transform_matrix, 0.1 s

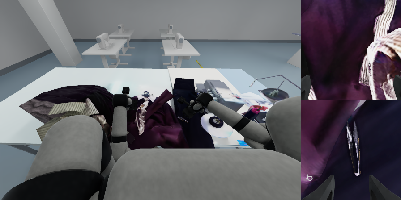R 490 -203 141, 32 8 -94, 65 -75 16, 37. L 516 211 199, 59 1 -80, 2 -100 0, 89. Base. Camera 64 57 706, 71 0 -70, 0 -100 0
right matrix: 0.691 0.647 0.322 0.490 0.662 -0.746 0.078 -0.203 0.291 0.159 -0.943 0.141; gripper: 0.037
left matrix: 0.804 0.016 0.595 0.516 0.014 -1.000 0.008 0.211 0.595 0.002 -0.804 0.199; gripper: 0.089
base: 0.000 0.000 0.000

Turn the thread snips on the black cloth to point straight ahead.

right matrix: 0.649 0.705 0.284 0.496 0.726 -0.686 0.043 -0.216 0.226 0.179 -0.958 0.122; gripper: 0.036
left matrix: 0.803 0.018 0.595 0.516 0.015 -1.000 0.010 0.211 0.595 0.001 -0.803 0.199; gripper: 0.090
